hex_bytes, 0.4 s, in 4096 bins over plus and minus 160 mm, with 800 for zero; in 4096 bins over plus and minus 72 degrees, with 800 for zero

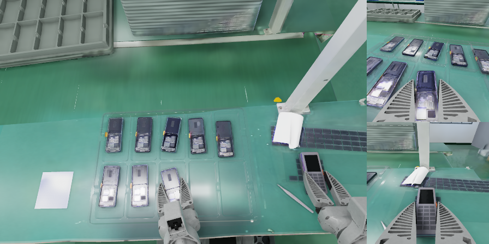R 361 698 114, 0 57 82, 100 0 0, 50. L -69 707 94, -19 61 77, 97 -1 25, 56. Camera 732, -5 92 39, 100 5 0

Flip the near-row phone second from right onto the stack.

7F07FF810800800800AB27F47F48238008027FE899
